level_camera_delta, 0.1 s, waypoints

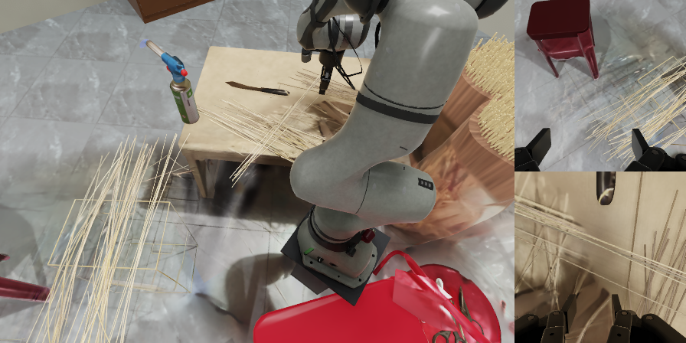R 239 724 779, 0 100 0, 23 0 97, 43. L -497 418 -85, -38 88 29, 61 0 79, 88. Camera 1219, 0 86 50, 100 0 0

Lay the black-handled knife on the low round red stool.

R427501525500501500501 L500500500500500500501
